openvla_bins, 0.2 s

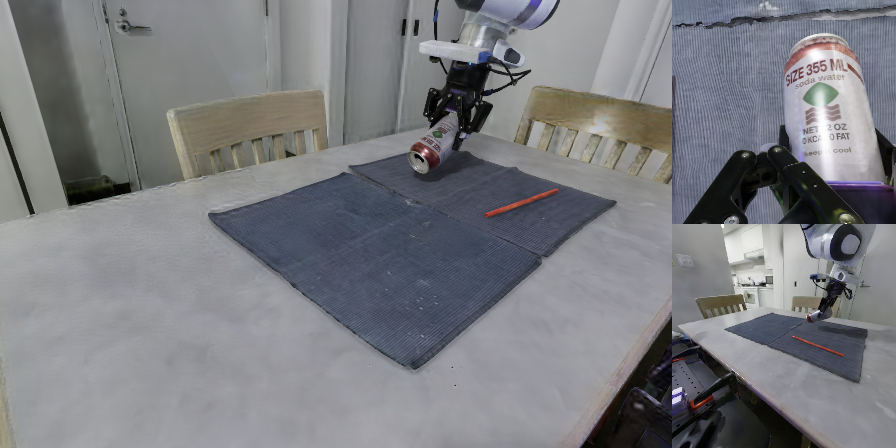R 220 -168 846, -29 91 30, -60 -42 69, 64. Camera 330, 4 -88 -48

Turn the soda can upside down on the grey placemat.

126 123 124 145 140 108 184
